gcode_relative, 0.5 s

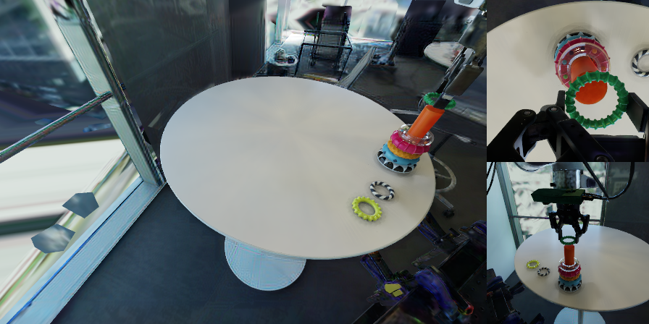R 448 -129 218, 0 0 -100, -44 90 -1, 64. Camera 279 502 464, 61 -34 -72, -48 -88 1

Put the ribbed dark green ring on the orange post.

G91 G1 X-1.2 Y-8.1 Z-9.8 A0.0 B0.0 C0.0 S24.4
